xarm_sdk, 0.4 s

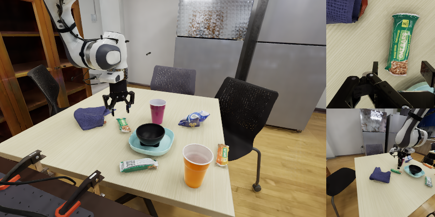R 577 52 87, 0 1 -100, 76 -65 0, 67. Camera 1 -341 440, 86 27 -43, 32 -95 4
arm.set_servo_cartesian([577.4, 51.6, 87.3, -180.0, -0.4, 49.8])
arm.set_gripper_position(652)

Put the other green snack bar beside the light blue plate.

arm.set_servo_cartesian([590.6, 56.7, 59.4, -180.0, 0.2, 44.1])
arm.set_gripper_position(655)
